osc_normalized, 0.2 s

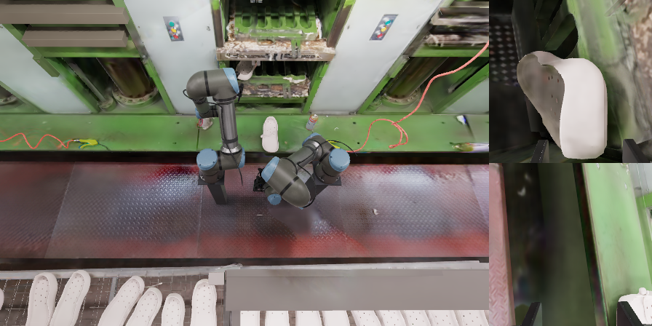R 69 53 101, 77 29 -57, 62 -12 78, 61. L 640 206 424, 85 -31 -42, -38 19 -90, 61. Camera -500 153 1663, 38 0 -92, 0 -100 0

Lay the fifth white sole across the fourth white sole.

[0.000, 0.000, 0.000, 0.000, 0.000, 0.000, -0.41, 0.041, -0.021, -0.019, -0.003, -0.001, 0.006, -0.41]
